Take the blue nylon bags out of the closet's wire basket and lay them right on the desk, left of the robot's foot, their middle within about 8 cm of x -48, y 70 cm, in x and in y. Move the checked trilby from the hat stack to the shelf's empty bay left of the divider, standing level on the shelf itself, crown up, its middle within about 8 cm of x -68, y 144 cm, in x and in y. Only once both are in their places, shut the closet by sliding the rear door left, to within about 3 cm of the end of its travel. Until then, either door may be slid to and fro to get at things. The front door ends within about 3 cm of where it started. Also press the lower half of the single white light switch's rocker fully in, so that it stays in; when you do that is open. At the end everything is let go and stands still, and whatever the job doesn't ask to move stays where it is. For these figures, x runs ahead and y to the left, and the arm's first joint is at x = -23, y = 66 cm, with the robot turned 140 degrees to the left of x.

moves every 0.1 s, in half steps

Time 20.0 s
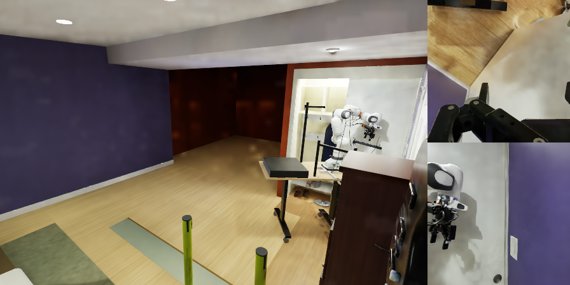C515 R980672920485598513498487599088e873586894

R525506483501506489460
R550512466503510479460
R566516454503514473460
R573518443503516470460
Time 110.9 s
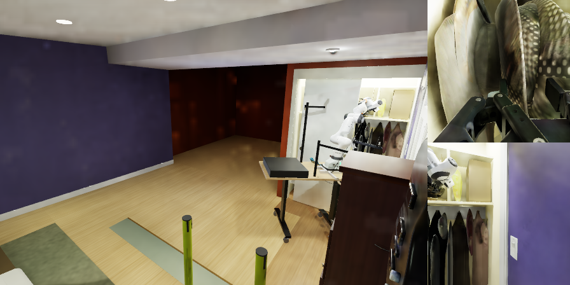C515 R999590999513538592516408536047e926601915

R496498490504496496493
R495498491504496496500
R493498498503496497500
R493498507
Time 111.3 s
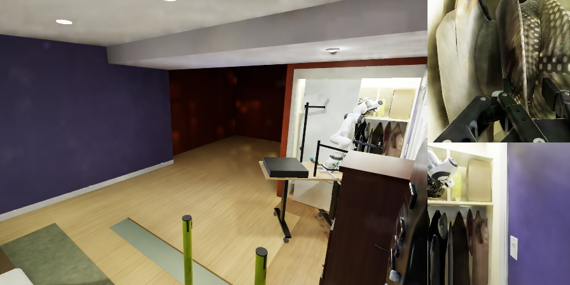C515 R999590999513538592515408536042e926601915

R491498508
R492498515
R493500519
R495498518
R498498515
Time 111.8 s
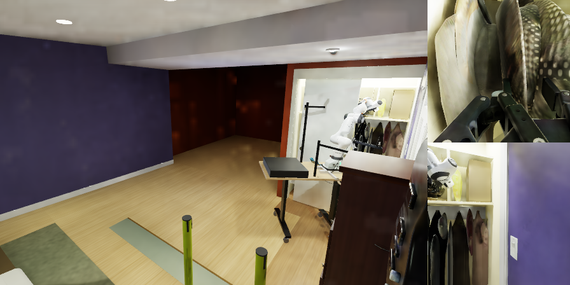C515 R999590999512538592515408536042e926602916

R501496510
R502496509
R504496507
R501498507
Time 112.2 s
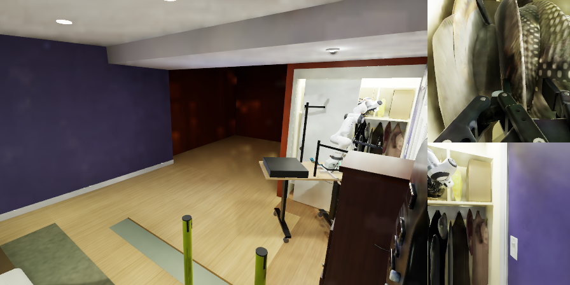C515 R999590999512537592515408536042e926602916

R501498504
hold
hold
hold
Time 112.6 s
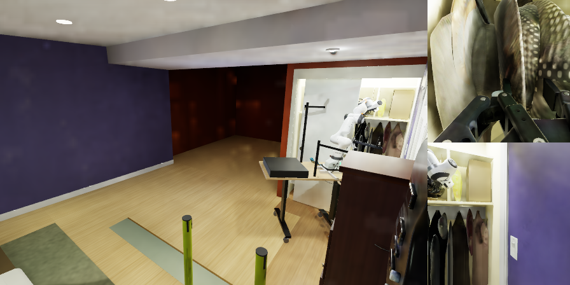C515 R999590999512537592514408535042e927602916

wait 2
R500500506
R499500511
R501500513
R502500517
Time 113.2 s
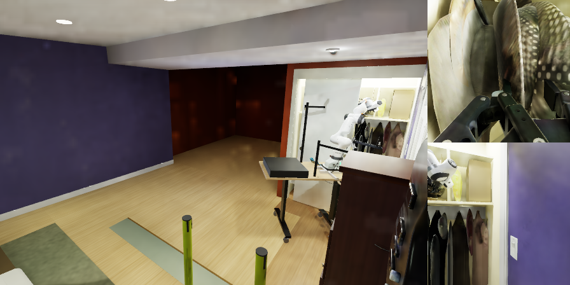C515 R999590999512536592514407535042e927603917

R503500519
R503500516
R503500516
R505502517
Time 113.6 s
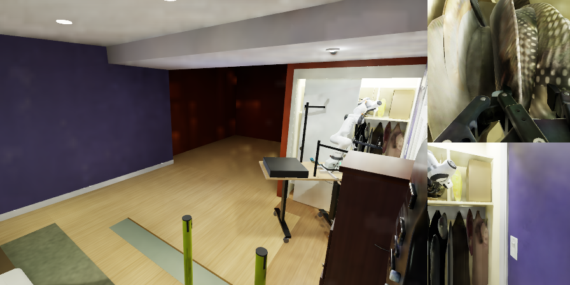C515 R999590999511535593513407534042e928604918

R503502513
R504502510
R504502504
R504502502
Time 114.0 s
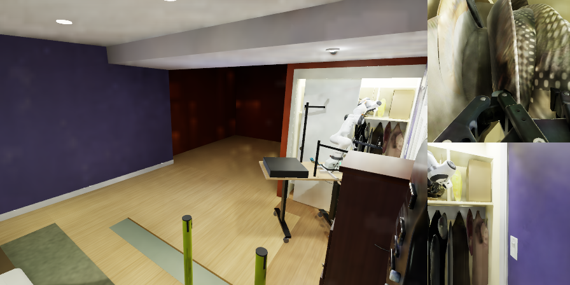C515 R999589999511535593513407533042e929605919

R503504500
R503504500
R503504500
hold
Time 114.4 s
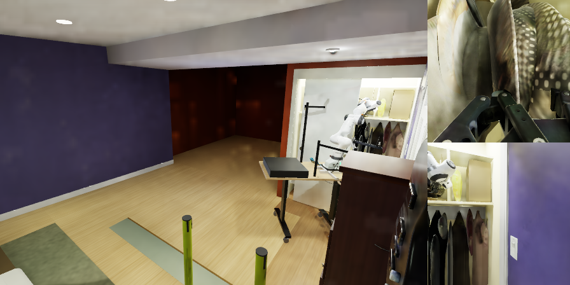C515 R999590999512536593514407534042e929605919

hold
hold
hold
hold
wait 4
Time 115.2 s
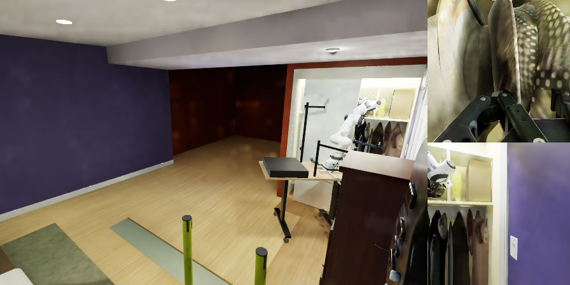C515 R999590999512537592514407535042e930606920

R499500499500500500460
R497500500500500500460
R497500500501500501461
R494494505503500500471
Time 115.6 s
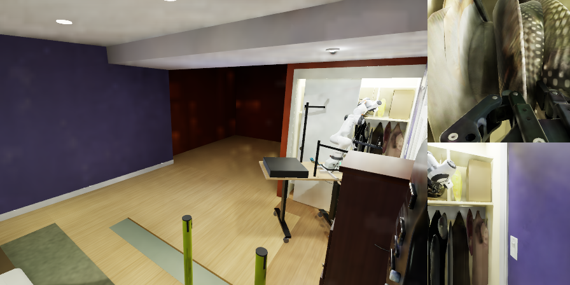C515 R999591999512538592514408536021e930606919

R490492509504500499478
R490490509504500499481
R490492509504500499483
R491490508504500499485
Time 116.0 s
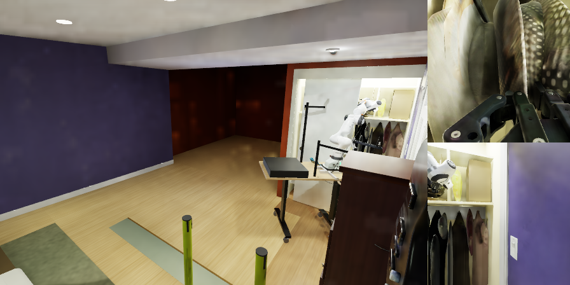C515 R999591999512538592514408536015e930606920

R493490507504500499485
R491490505504500499486
R493490504
R493490504
R493490504
R493490504
R493490504
R493490504
R493490504
R493488504
R493488504
R493488504
R493488504
R493488504
R489490497
R486490491
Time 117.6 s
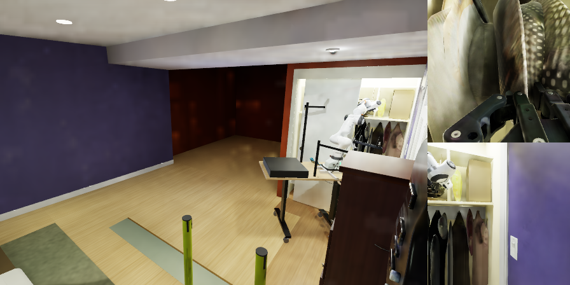C515 R999591999512538592515408536015e929605919

R481490479503500500490
R476490467501498501490
R473490457
R473490452500498500490
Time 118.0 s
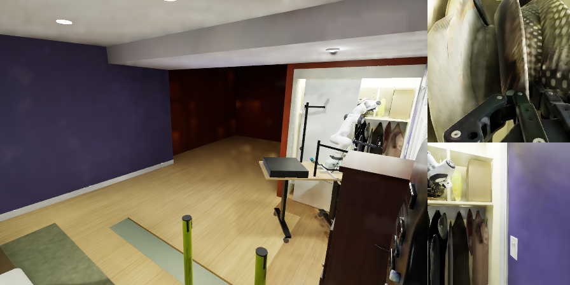C515 R999591999513538592516408536015e927603918

R473490452
R474492459
R475492460500496500490
R477492462
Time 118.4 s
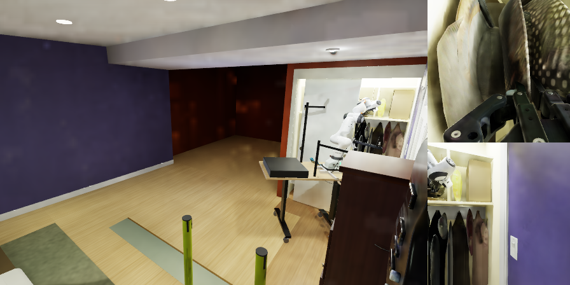C515 R999591999513539591516408537015e924600916

R477494462
R477494462499496501490
R477494465
R479494470
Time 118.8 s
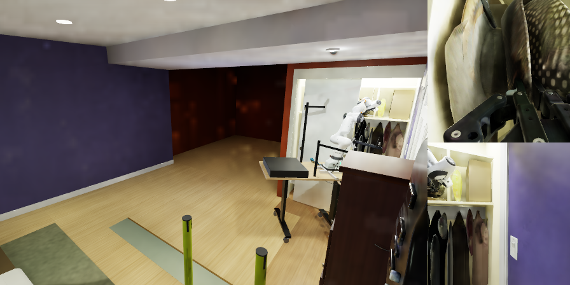C515 R999591999514539591516409537015e922599914

R482494473
R483494475
R484496476
R484496476
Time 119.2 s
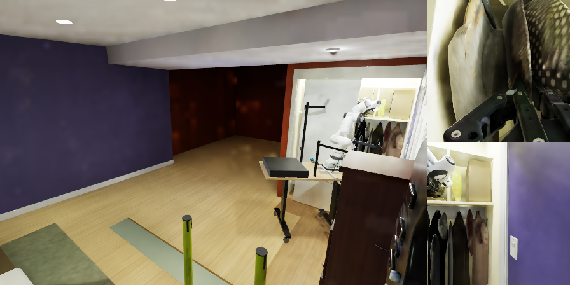C515 R999591999513540591516409538015e921598913

R486496481
R489496488
R493496495
R496496501
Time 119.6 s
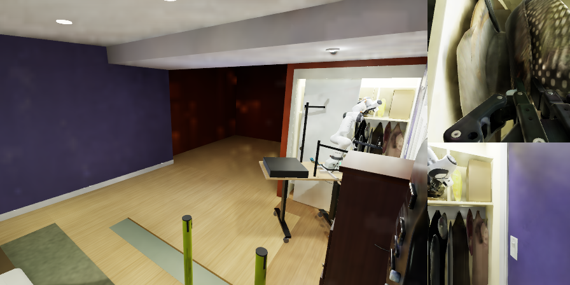C515 R999591999512540591516409538015e920597912

R498496504
R501496504
R501496504
R501496504
R500502500
R499508499
R495510488
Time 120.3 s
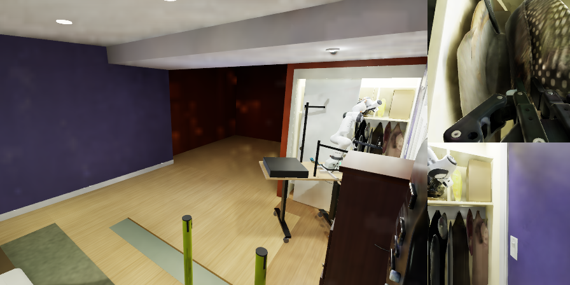C515 R999591999511539591515409538014e920597912

R491512481499500501490
R491510481
R491508478
R490508477
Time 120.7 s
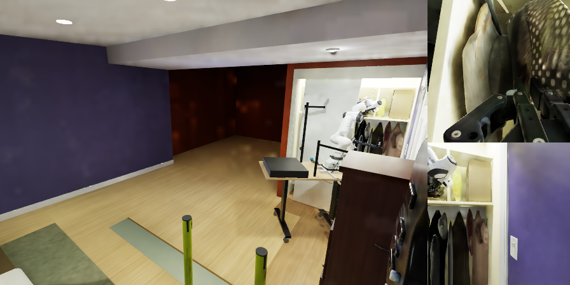C515 R999591999511539591515409538014e918596911

R490508474494502502490
R493508480
R494508478
R494510478
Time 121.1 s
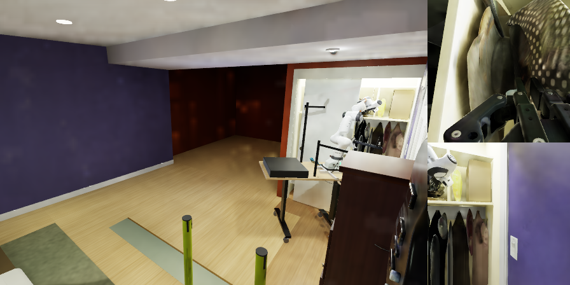C515 R999591999511540591515409538014e916594909

R494510476494502502490
R497510479
R498510483
R501510486
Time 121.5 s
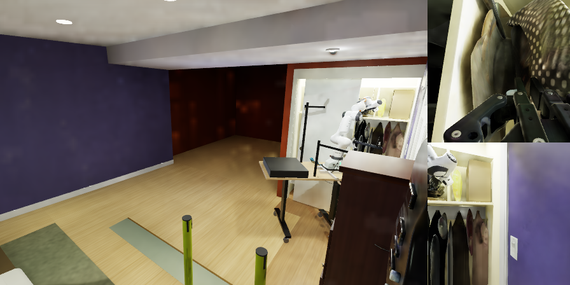C515 R999591999511541591515409539014e915593909

R503510489
R503512489
R505512490
R505510490
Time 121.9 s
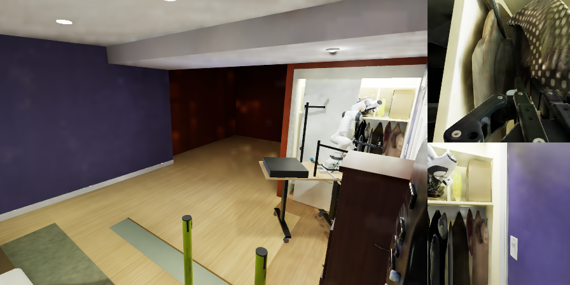C515 R999591999511541591516409539014e914593908

R503510492
R503508495
R501506499
hold
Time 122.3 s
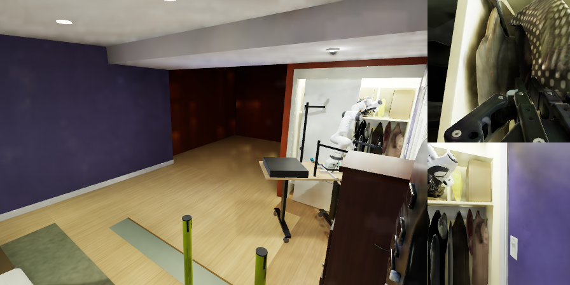C515 R999592999511542590516410540013e914593908

hold
hold
hold
R495500494496500501490
R489498488494500502490
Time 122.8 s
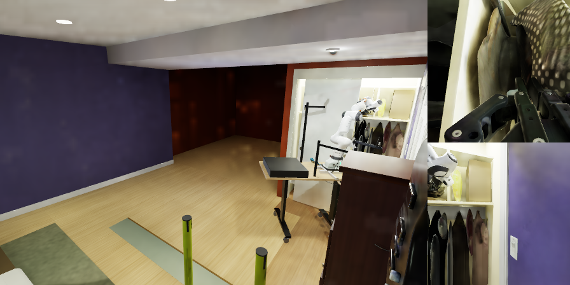C515 R999592999511543590517410541012e914593908

R479494473486500505490
R471492461480500507490
R462488448473498508490
R458486441468498509490
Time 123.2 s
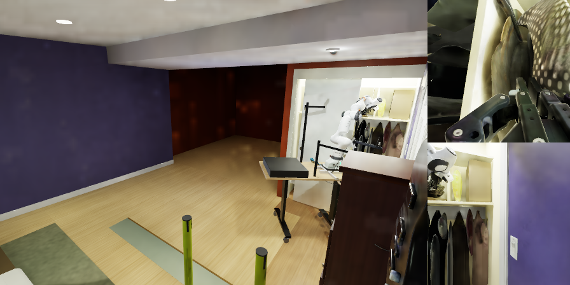C515 R999593999509551585519415549010e912592907

R458486438465498512491
R461490438462498512492
R477492459474498510493
R482494465477498507494
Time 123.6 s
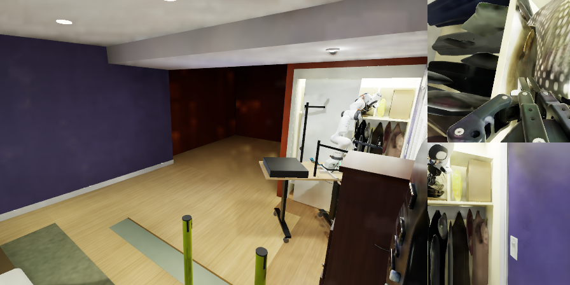C515 R999591999504568573524428565006e909591905

R488498468478498509495
R488498468480498507495
R497494481486498505500
R501496486490498504500
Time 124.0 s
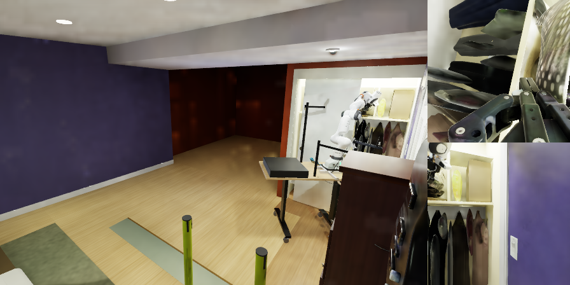C515 R999591999502576565526437573003e910591905

R505498490490498504500
R506498492491498502498
R507498493491498502498
R506498495494498502498
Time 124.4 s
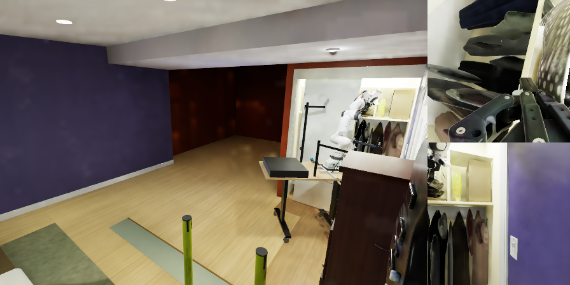C515 R999591997501579561527441576002e910591905

R506498495493498504498
R506498495493496504498
R510498499
R515498505
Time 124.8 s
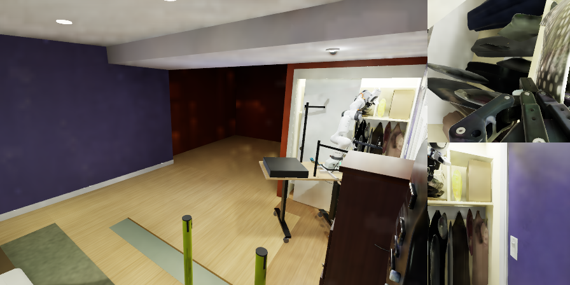C515 R999591995499581558528445578002e911591906

R519500510
R518502511
R518502511
R515500511
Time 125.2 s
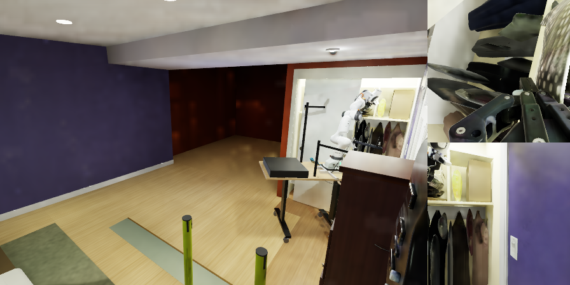C515 R999592995498582558528445579002e912592906

R515498511
R511494509
R504492507
R500492506
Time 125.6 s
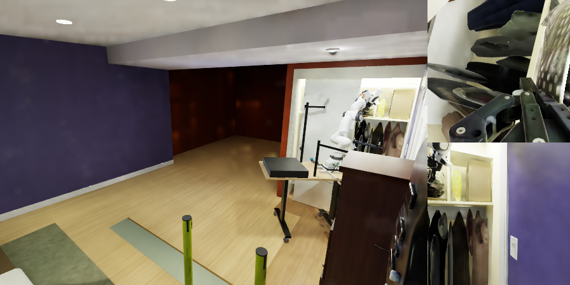C515 R999592996498581558527445579002e915593907

R496494504
R496498501
hold
hold
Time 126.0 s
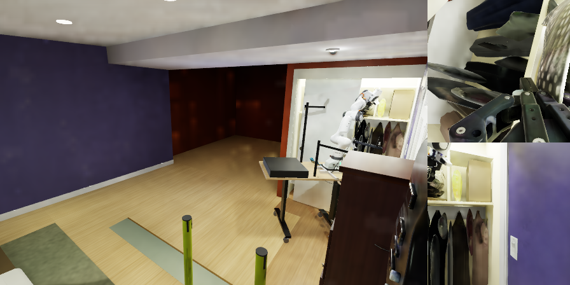C515 R999591996498581558527444579002e915593907

hold
hold
hold
hold
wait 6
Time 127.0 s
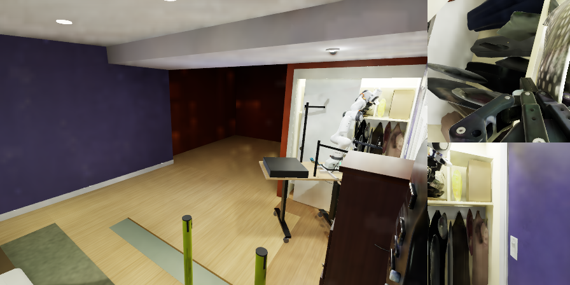C515 R999591996498581558527445579002e915593907

hold
hold
hold
hold
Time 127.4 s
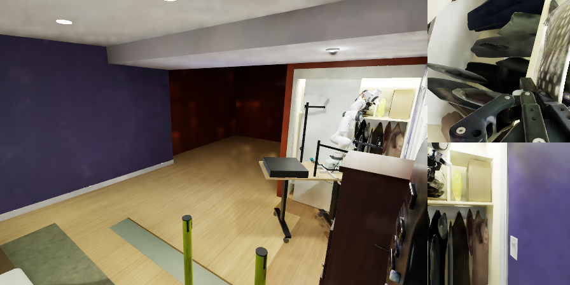C515 R999591996498582558527445579002e915593907

hold
hold
R504500499
R490498474499500499499
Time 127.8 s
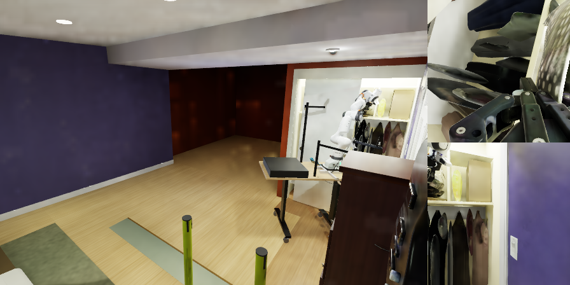C515 R999591996498582558527445579002e914593907

R476494446496498498499
R468492422493494498499
R462492403493492498499
R469496423496492501499
